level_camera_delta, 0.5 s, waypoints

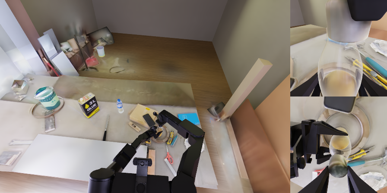R 168 1084 671, 0 100 0, 74 0 67, 29. L 168 1180 683, 83 14 54, 54 0 -84, 55. Camera 1281, 1 72 69, 100 -2 0

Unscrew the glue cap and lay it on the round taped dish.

R497498501500427499471 L501500499500500500489
